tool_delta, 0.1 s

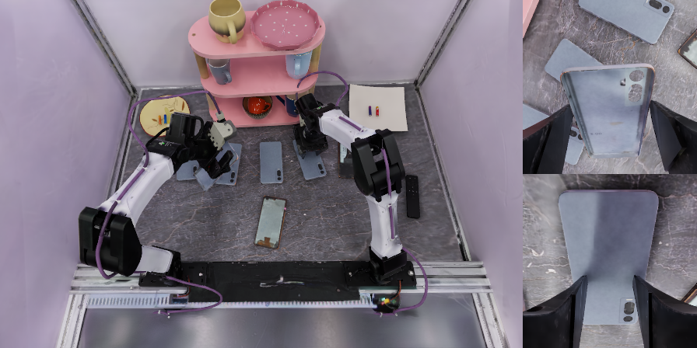R 126 963 576, -7 96 27, 97 1 22, 47. L -159 833 488, 59 70 41, 52 6 -85, 80. Camera 989, -4 89 46, 100 4 0

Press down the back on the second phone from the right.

R483501517499495500501 L545498511495522528487
